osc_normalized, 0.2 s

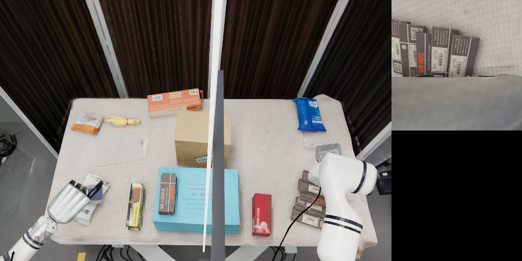R 443 -411 88, -25 5 -97, 95 -16 -25, 67, tips -21 80 131, -34 135 145, -31 76 88, -43 78 70, -59 76 60. L 300 362 207, 56 -34 -76, 43 -66 61, 87, tips 2 72 139, 15 145 149, 19 75 87, 34 77 76, 49 78 63. Camera -33 17 1200, 49 2 -87, 3 -100 -1

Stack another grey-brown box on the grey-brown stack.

[0.005, -0.013, -0.037, 0.000, 0.002, -0.036, -0.37, 0.000, 0.000, 0.000, 0.000, 0.000, 0.000, 0.000, 0.000, 0.000, 0.000, 0.000, 0.000, 0.000, 0.000, 0.000, 0.000, 0.000, 0.000, 0.000, 0.000, 0.000, -0.73, 0.000, 0.000, 0.000, 0.000, 0.000, 0.000, 0.000, 0.000, 0.000, 0.000, 0.000, 0.000, 0.000, 0.000, 0.000]
